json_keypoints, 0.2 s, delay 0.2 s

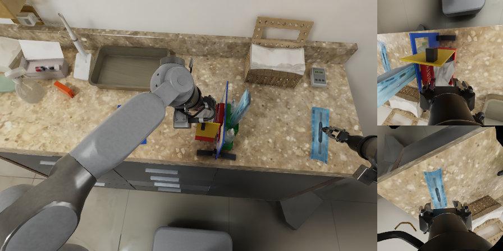R 542 -454 77, 61 3 -80, 29 92 25, 70. L 573 -4 132, 32 -30 -90, 5 95 -30, 50. Camera 176 24 821, 43 3 -90, 8 -100 0
{"right": {"points": [468.9, -457.7, 172.9, 528.5, -495.8, 66.1, 554.6, -413.1, 88.7]}, "left": {"points": [534.2, 31.7, 239.9, 574.6, 28.9, 121.7, 571.4, -37.4, 142.6]}}

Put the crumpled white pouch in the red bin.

{"right": {"points": [473.9, -449.5, 169.1, 529.9, -496.3, 63.8, 550.6, -409.6, 74.5]}, "left": {"points": [535.3, 25.7, 240.9, 573.7, 1.3, 129.0, 572.6, -24.3, 137.4]}}
